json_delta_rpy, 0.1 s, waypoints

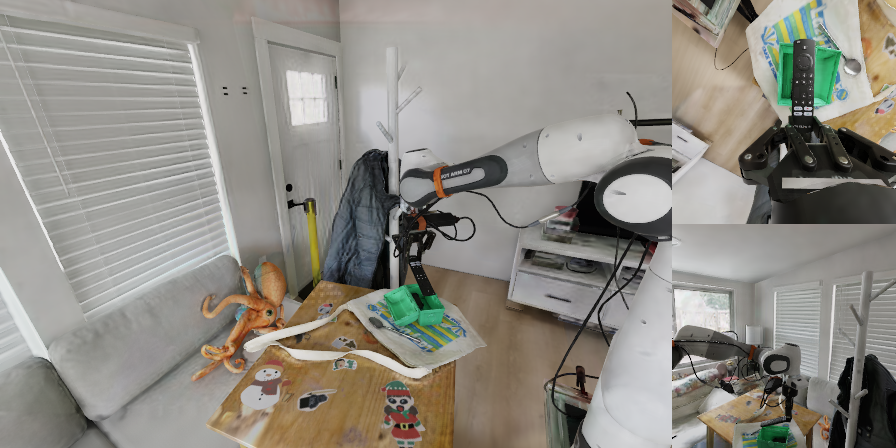R 491 -232 159, -2 1 -100, 77 63 -1, 37. Camera 251 590 619, 50 -78 -36, -85 -52 -6

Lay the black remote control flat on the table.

{"arm": {"position": {"x": 1.2, "y": 59.7, "z": 9.8}, "rotation": {"roll": 5.2, "pitch": 3.9, "yaw": 1.3}, "grip": 0.00}}
